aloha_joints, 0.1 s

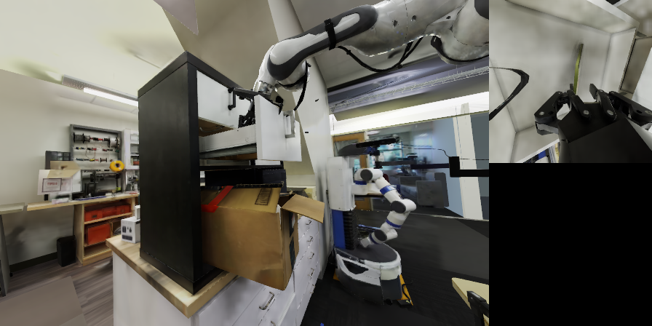R joints 4 8 -4 -87 0 124 90, 727 7 488, 47 0 -88, 88 0 47, 45. Camera 380 524 370, 57 -82 5, -82 -57 -5
[0.072, 0.146, -0.068, -1.522, 0.005, 2.167, 1.573, 0.52]

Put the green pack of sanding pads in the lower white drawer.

[0.072, 0.195, -0.067, -1.515, 0.009, 2.193, 1.574, 0.63]
